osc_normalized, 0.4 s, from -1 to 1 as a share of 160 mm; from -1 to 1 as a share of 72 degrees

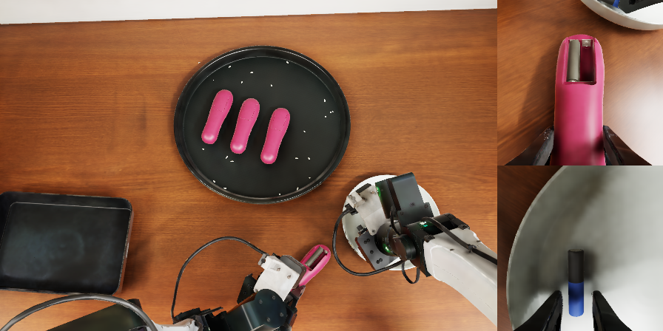R 240 -163 23, 22 15 -96, 54 -84 -1, 21. L 155 -14 29, 49 -59 -64, -61 -76 22, 31. Camera 29 37 925, 37 3 -93, 0 -100 -3

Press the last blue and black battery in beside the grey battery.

[0.005, 0.002, -0.003, 0.000, 0.000, 0.000, 0.54, 0.000, 0.000, 0.000, 0.000, 0.000, 0.000, 0.63]
